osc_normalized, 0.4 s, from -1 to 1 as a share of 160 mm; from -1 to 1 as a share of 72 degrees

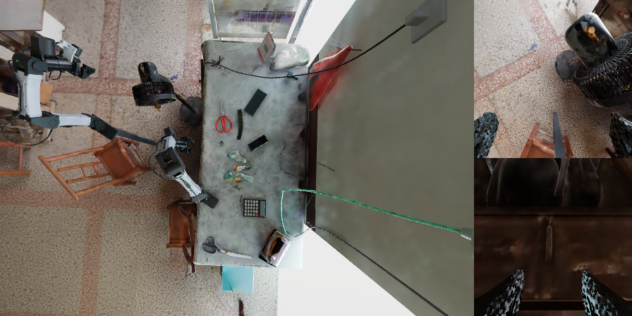R 224 -142 173, 26 -40 -88, 86 52 2, 50. L 272 445 559, 48 0 -88, 2 -100 2, 94. Camera 265 -482 1540, 4 3 -100, 55 -83 0

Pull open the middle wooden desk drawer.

[0.000, 0.000, -0.004, 0.001, -0.001, -0.003, -0.06, 0.000, 0.000, 0.000, 0.000, 0.000, 0.000, -1.00]
